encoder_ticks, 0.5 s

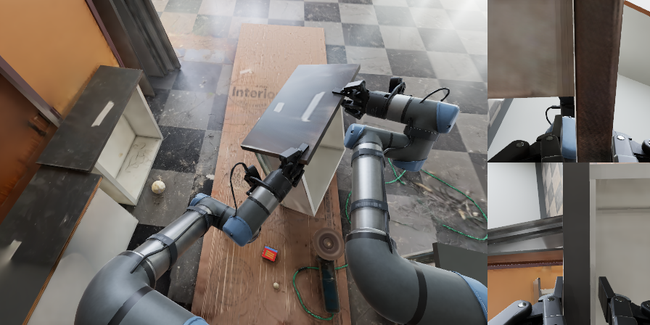R joints -100 -140 -49 -33 146 49, 889 -319 489, 56 74 -37, -15 -34 -93, 35. L joints -111 -125 -100 48 76 -114, 655 -209 485, 82 -56 7, 16 35 92, 35. Camera 256 -72 1091, 49 5 -87, 11 -99 0
909,456,1496,1677,3713,2601,35,789,626,915,2598,2917,754,35

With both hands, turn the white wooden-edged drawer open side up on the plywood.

909,456,1497,1676,3713,2601,21,789,626,915,2598,2917,754,34
